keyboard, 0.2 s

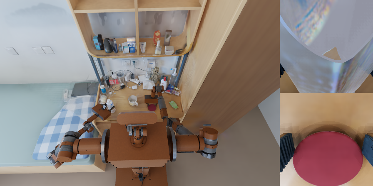R 102 1321 723, -1 100 0, 100 1 1, 75. L -304 1230 674, 60 27 75, 78 -1 -62, 71. Camera 1339, -1 83 55, 100 2 0

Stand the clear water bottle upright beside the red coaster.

R> d1 r1 s24 x8 L> r1 x16
